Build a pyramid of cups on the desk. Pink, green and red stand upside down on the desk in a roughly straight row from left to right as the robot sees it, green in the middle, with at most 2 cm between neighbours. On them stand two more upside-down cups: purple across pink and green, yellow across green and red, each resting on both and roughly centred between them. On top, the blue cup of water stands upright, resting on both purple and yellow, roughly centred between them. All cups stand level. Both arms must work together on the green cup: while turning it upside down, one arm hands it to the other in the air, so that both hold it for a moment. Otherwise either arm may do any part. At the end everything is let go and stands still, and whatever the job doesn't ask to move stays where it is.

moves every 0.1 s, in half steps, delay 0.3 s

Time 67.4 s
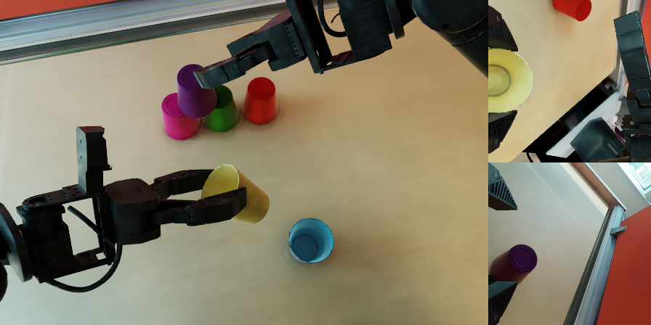C569 R487635343425564514550541576090e601605292 L497642298584542535554435447076e386586218

R544498476478518526500 L493488547485480471490
R542502474479516524500 L493488546485480471490
R538506471477516524500 L494488542487480471490
R536506471476516526500 L497490538485480473490
R533510470476516526500 L496492532485480473490
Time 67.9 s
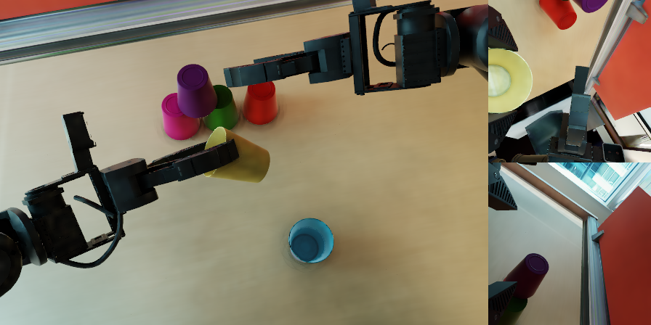C569 R497633338413547516547566559090e617613279 L495638312585525547543416467076e388589223

R531512469477516524500 L498490528487480471490
R521514467479514524500 L500494522485480471490
R513514468479516524500 L500494518485480471490
R500514469476516526500 L501492515487480471490
R491510472476514526500e502538451 L502494511487482471490
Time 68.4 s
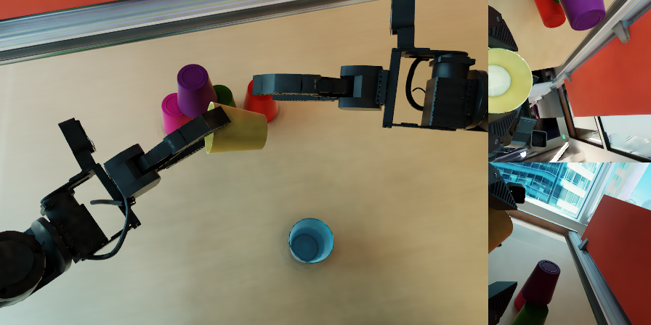C569 R505633331407529521535586538090e629616264 L493636321579511561524404486076e389593226

R493508482485508515500e496530469 L504494503491490482490
R490502488487508516500 L502494500496494489490
R489498496486512520500 L499492504498494491490
R488502489487508516500 L502496502497496493490
R487500491484510517500 L502494502
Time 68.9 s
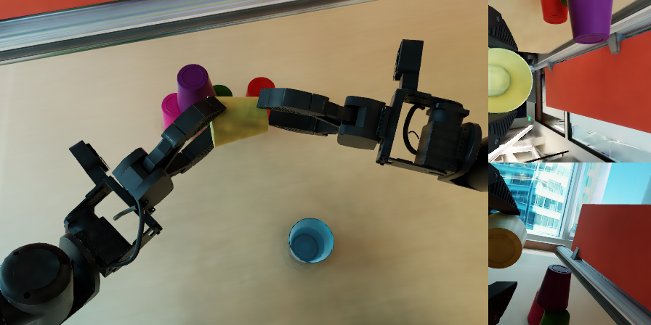C569 R504635326405515529521596519090e632622252 L493635324570502571504400499076e391598229

R487496495481514525500 L502494502
R485498491482512521500 L500494502
R489502492487508514500 L500494500
R493500495495502507460 L500494500
R495500495498500502460 L500496502
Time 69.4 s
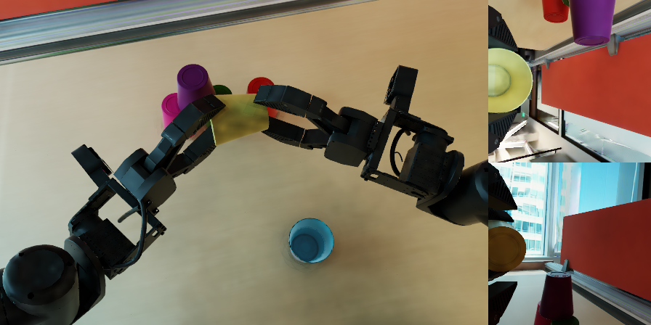C569 R502635326407503538505600504090e629629246 L493635324569501572500400501076e391598229

R498498498500500500467
R498498500500500500486
R498500498500500500489
R498500498500500500489
R498500498500500500489 L500498498502500500532
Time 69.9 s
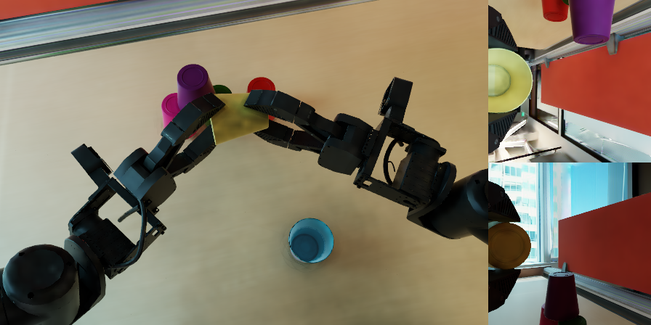C569 R500635325408500540500600500062e627631244 L493635325569501573500400501076e391598229

L498500498500500500532
R502500500 L491502492500500500526
R504500501 L486502487500500500511
R510500502505496495490 L467504473
R515498505510492490490 L452504462
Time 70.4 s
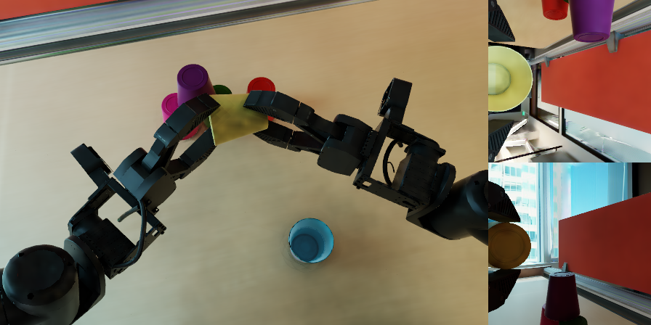C569 R500635324408500540500600500062e627631244 L493634324569500573500400499100e391598228

R522496511518490481490 L440506466
R522494511521488476490 L443502470
R522494513524486472490 L445502481
R522494513524484472490 L449504488
R522494514524484472490 L459504492
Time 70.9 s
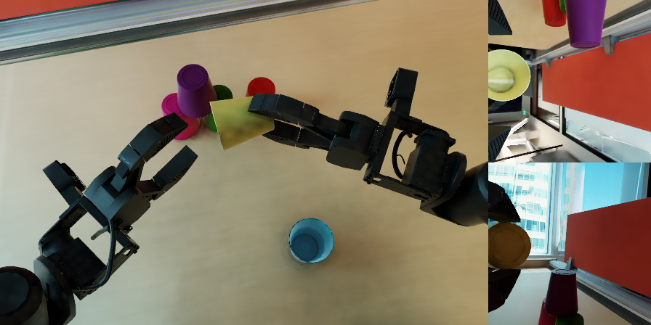C569 R503636324406506534509599508062e630626247 L483634317569500572500400499107e387596217

R520494514526486473490 L467502493
R520494512525486474490 L478502496
R520494510524484474490 L486502499
R520496512524486472490 L494504501
R520494514524486474490 L496502501
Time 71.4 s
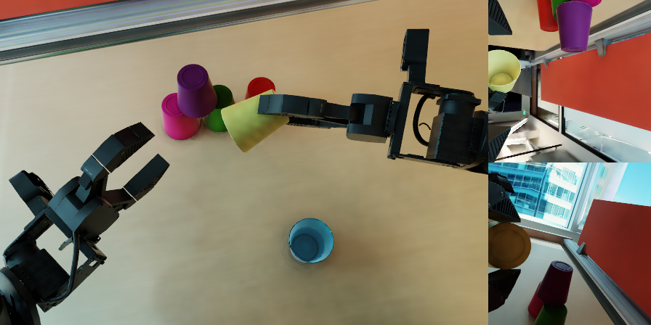C569 R507636325406524523530590530062e634617256 L473634314569500572500400500107e386594207

R518494510524484474490
R520496514524486474490
R516498513524486474490
R512502511524484474490
R507502507524484474490
